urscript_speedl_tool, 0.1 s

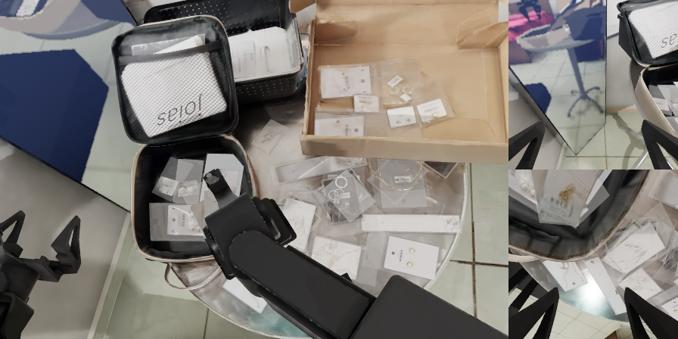R -82 645 84, 0 100 0, 86 0 51, 69. L -432 633 126, 10 38 92, 99 1 -11, 99. Camera 750, -12 95 30, 99 13 0

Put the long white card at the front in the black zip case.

speedl(in_tool([-0.056, 0.005, 0.035, 0.11, 0.08, -0.66]), a=5) # right
rq_move(78) # right
speedl(in_tool([0.000, 0.000, 0.000, 0.00, 0.00, 0.00]), a=5) # left
rq_move(2) # left
